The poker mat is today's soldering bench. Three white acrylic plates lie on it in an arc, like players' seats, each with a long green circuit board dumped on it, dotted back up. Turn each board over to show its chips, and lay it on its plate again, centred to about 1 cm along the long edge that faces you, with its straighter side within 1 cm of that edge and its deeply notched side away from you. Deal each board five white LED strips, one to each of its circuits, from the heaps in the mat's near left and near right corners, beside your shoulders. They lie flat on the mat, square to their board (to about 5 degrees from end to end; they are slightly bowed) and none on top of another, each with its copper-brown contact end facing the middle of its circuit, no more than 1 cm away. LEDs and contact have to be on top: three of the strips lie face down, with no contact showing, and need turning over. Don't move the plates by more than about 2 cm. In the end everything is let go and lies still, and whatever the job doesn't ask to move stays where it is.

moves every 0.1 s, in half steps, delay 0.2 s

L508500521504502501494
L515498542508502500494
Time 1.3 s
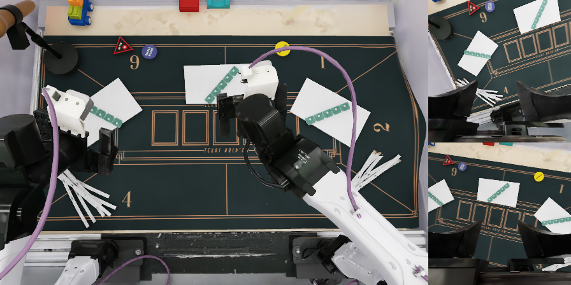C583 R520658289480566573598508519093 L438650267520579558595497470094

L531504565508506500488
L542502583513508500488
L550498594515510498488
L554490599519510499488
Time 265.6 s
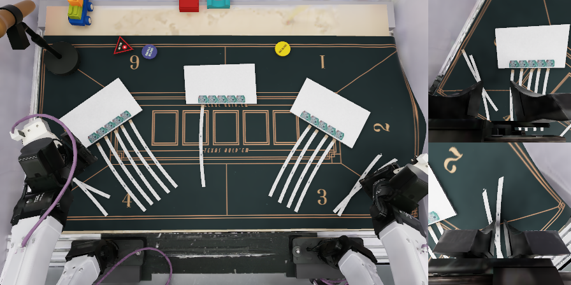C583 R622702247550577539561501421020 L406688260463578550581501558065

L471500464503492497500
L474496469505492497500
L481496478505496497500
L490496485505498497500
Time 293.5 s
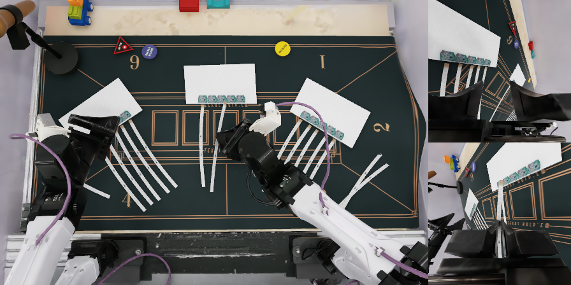C583 R508682278461561569574565484008 L433678280497563578548433556065

R530546503498496456500 L413522462478484531500
R532546503497494453500 L413520456476484533500
R537544502497494453500 L411518449474484532500
R537542502496494455500 L418514451475484530500
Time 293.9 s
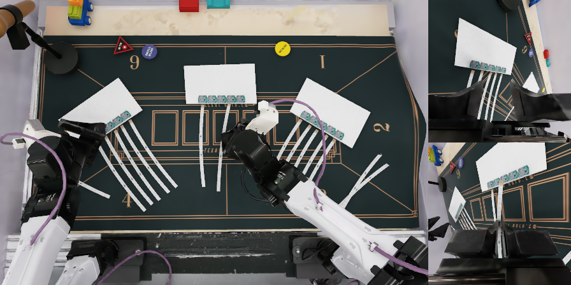C583 R511686278470567568585552487008 L422682276482568571553446566065

R539542501496494455500 L416512444473484529500
R540540499495492453500 L417512440468484530500
R537536501496492455500 L423510442471486527500
R537534501495492455500 L423508436469486528500
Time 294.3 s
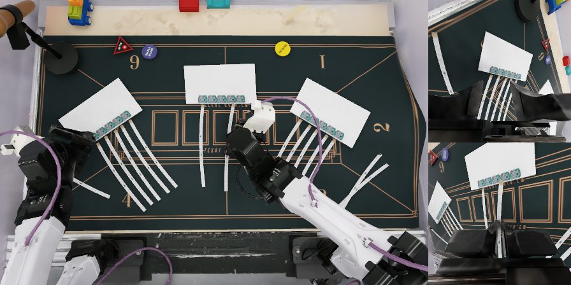C583 R515689278478570567592538490008 L413685270470572562555459573065

R540534499495492453500 L423508428465486527500
R538530499496492457500 L432506432468486524500
R533530501497494462500 L436502433469486522500
R529530502496494465500 L445498438472488519500
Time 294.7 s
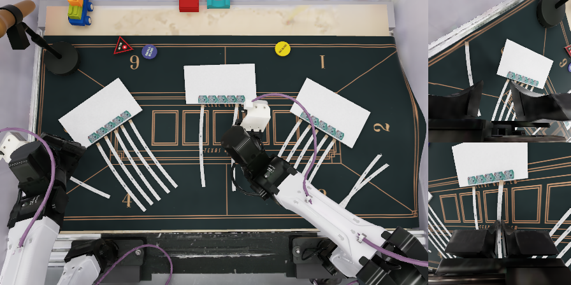C583 R518691278487574566597522494008 L403688263458575551554476580065

R523528507496496470500 L448496441474488517500
R519524508497496474500 L456496450477490514500
R516530509497498480500 L466494461485490510500
R512532510498500485500 L473492471490492507500
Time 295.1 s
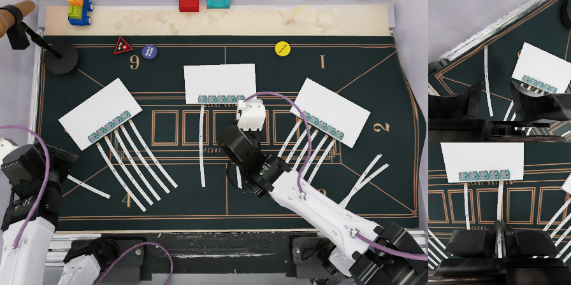C583 R521694278495575566600508499008 L395689255449577538552492585065

R509536511499500489500 L477492479492490506500
R506534514500502492500 L478492481494490505500
R504524514502502494500 L482492484496492505500
R507528510500504494500 L484494485495492503500
